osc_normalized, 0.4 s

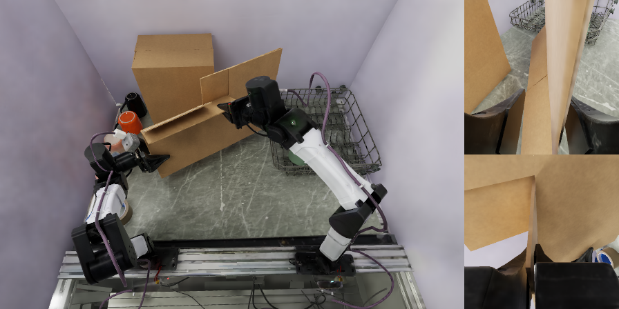R 351 50 410, 75 50 -43, -37 -22 -90, 3. L 303 255 239, 53 -85 2, -84 -53 -5, 45. Camera -178 9 956, 55 2 -83, 3 -100 0

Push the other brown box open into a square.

[0.001, 0.000, 0.003, 0.000, 0.000, 0.000, 1.00, 0.000, 0.000, 0.000, -0.004, 0.002, 0.000, 0.00]
